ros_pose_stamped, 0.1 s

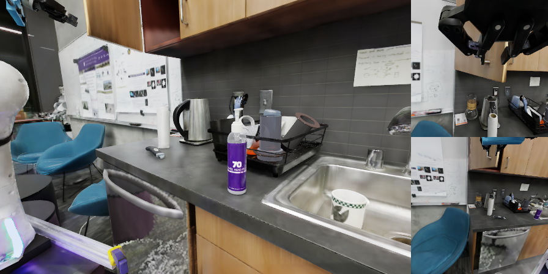R 450 263 564, 72 -55 -43, -58 -81 6, 41. Camera -172 -570 240, 90 38 -19, 38 -92 -3
pose: {position: {x: 0.4496, y: 0.2628, z: 0.5640}, orientation: {x: 0.810, y: -0.244, z: 0.498, w: 0.188}}
gripper: {position: 0.0407}

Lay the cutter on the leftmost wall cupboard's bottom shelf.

pose: {position: {x: 0.4284, y: 0.2437, z: 0.5271}, orientation: {x: 0.837, y: -0.186, z: 0.486, w: 0.171}}
gripper: {position: 0.0466}
